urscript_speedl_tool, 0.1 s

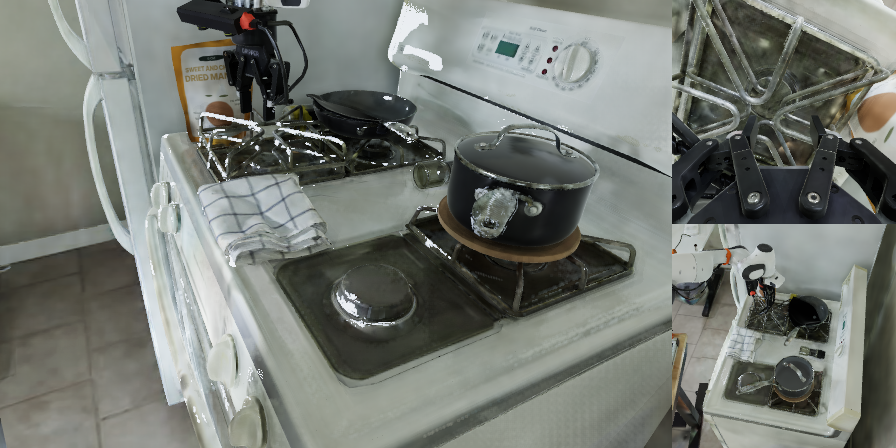R -128 256 786, 0 100 -2, -76 1 65, 53. Camera 349, 2 52 85, 100 -4 0

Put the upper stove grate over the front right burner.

speedl(in_tool([-0.002, 0.003, 0.049, 0.00, 0.00, 0.00]), a=5)
rq_move(94)
